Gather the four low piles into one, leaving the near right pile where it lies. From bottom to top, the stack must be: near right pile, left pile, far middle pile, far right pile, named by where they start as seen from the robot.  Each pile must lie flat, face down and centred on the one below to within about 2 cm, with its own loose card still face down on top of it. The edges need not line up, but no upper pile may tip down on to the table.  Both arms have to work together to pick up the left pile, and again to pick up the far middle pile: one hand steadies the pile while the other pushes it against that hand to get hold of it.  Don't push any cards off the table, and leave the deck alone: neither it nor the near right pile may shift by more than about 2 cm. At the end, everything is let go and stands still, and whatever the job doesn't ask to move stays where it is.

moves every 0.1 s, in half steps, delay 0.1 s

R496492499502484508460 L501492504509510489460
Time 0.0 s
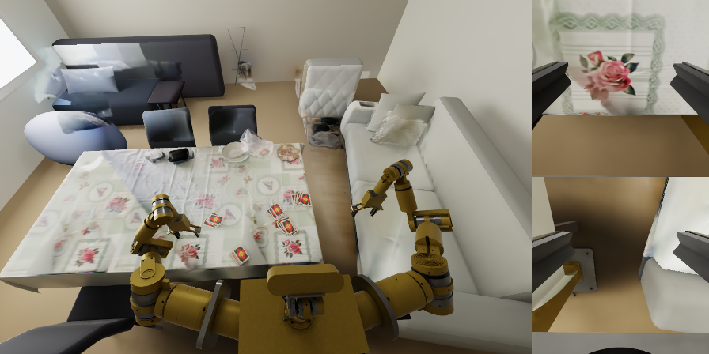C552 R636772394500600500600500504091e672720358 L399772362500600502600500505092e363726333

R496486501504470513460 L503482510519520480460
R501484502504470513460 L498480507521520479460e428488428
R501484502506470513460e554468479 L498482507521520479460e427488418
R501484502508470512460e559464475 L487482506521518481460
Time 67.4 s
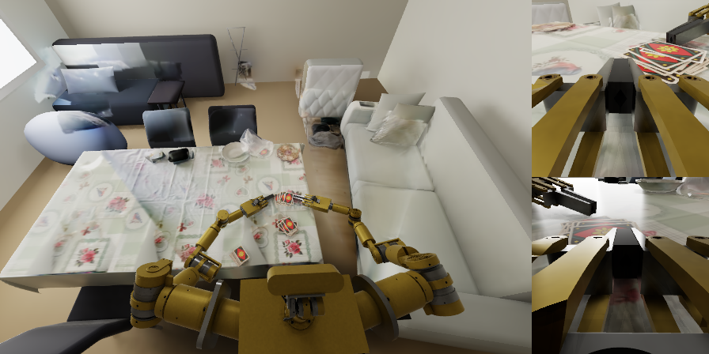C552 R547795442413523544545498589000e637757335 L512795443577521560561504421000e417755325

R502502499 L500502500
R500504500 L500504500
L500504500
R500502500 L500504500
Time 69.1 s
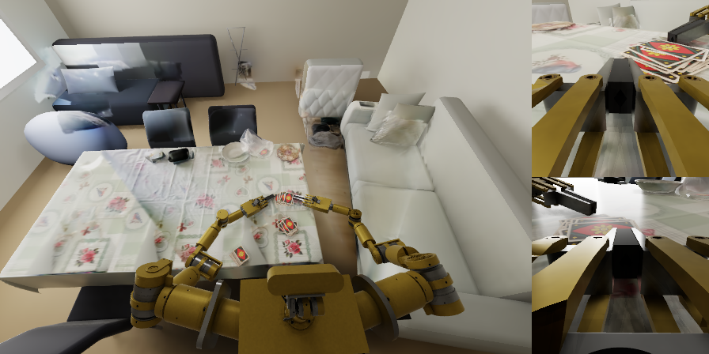C552 R548795442414523545545497589000e637757335 L513796444577521560561503421000e418755325

R501504502
R500500500
hold
hold
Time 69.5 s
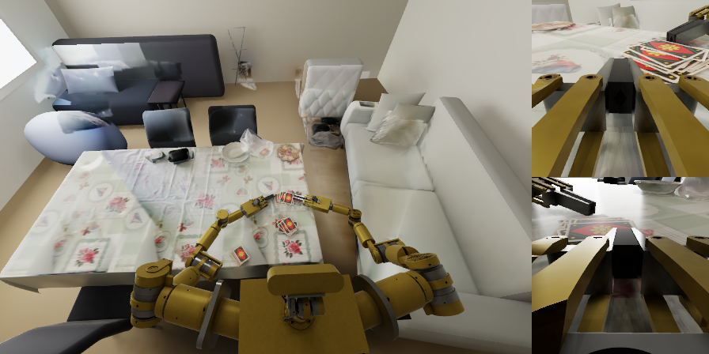C552 R548795442414523545546497589000e637757335 L513796444577521560561503421000e418755325

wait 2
R498502501
R496502501
R496502499
R496502499
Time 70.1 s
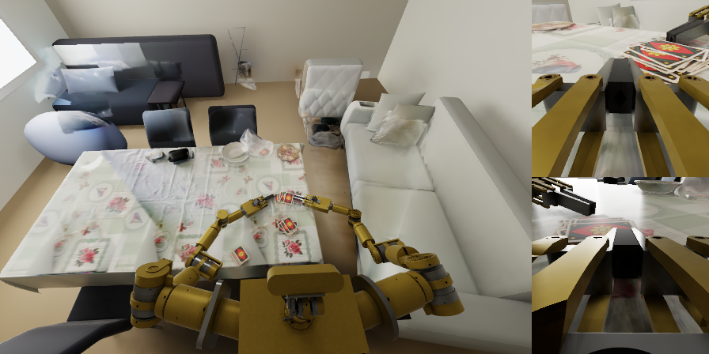C552 R547795442414523545546497589000e637757335 L513796444577521560561503421000e418755325

R496502499
R496502501
R494502502
R494500500
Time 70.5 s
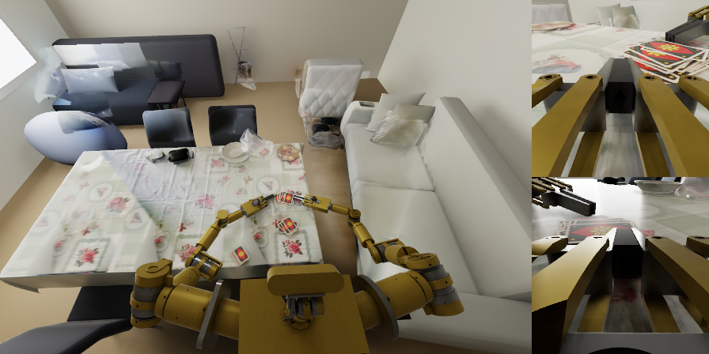C552 R547795443414523545546497589000e636756335 L513796444577521560561503421000e418755325

R494500500
R493502498
R500500500
R500500500
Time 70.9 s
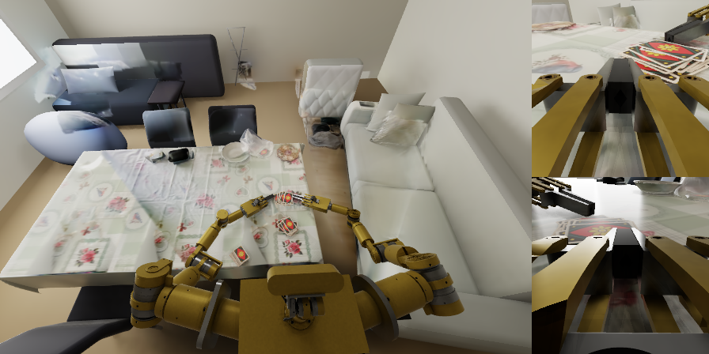C552 R546795443414523545546497589000e636756335 L512796444577521561561503421000e418755325

hold
R500500500
R502500499
hold
hold
R497502499
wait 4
R497500499 L502498499
R496498499
hold
R496500499 L502498499
R496498499 L504494499
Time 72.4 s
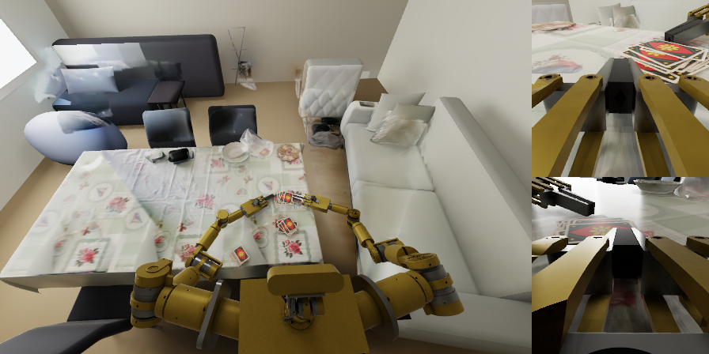C552 R546795443414523546546496589000e636756335 L512796444577521561561503421000e418755325

R496496499 L504494499
R496494499501500504500 L504490499501500496500
R496490499 L504484499
R497482499500500508500 L504478499500500494500
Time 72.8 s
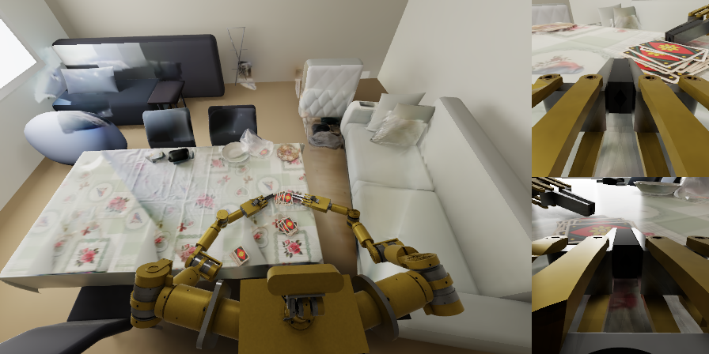C552 R546795443414522546546496589000e635756335 L512795444577520561562503421000e418755325

R499474498504500511500 L503472497504500492500
R497472499502500512500 L502464499503500491500
R497468499502500512500 L501462497503500491500
R499470498504500511500 L501464497503500491500
